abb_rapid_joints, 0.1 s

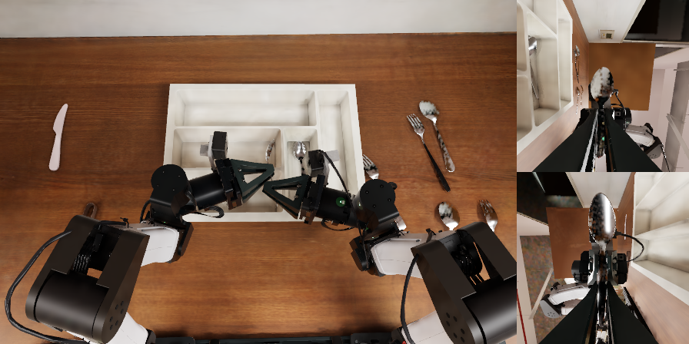R joints 21 97 22 75 -53 90, 281 2 170, 29 96 0, -1 0 -100, 11. L joints -19 99 28 71 53 -89, 315 5 170, 32 -95 -1, 2 0 100, 10. Camera 30 35 886, 37 -2 -93, -2 -100 1
T_ROB_R: MoveAbsJ [20.9,96.8,21.6,74.8,-52.7,89.6], vmax, fine, tool0;
T_ROB_R: g_MoveTo 11.1;
T_ROB_L: MoveAbsJ [-18.6,99.2,28.2,70.9,53.5,-88.6], vmax, fine, tool0;
T_ROB_L: g_MoveTo 10.4;

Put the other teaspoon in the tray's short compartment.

T_ROB_R: MoveAbsJ [20.9,96.4,21.7,74.4,-52.7,89.6], vmax, fine, tool0;
T_ROB_R: g_MoveTo 0.0;
T_ROB_L: MoveAbsJ [-18.6,98.7,28.3,69.5,53.4,-87.8], vmax, fine, tool0;
T_ROB_L: g_MoveTo 30.1;
